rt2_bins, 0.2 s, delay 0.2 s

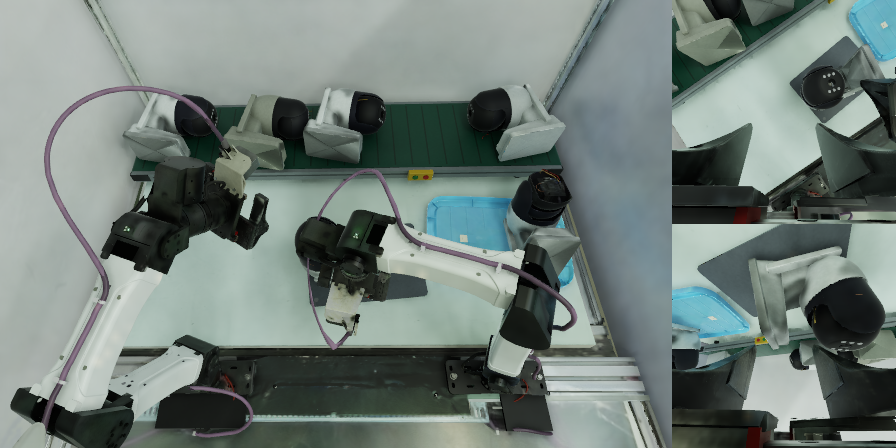R 207 -22 183, 31 -3 -95, 23 97 5, 76. L 245 196 277, 66 -42 -62, -56 -83 -3, 85. Camera -175 8 951, 51 2 -86, 1 -100 -2

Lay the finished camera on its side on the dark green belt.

0 131 128 129 125 127 131 30 128 128 128 128 128 128 1
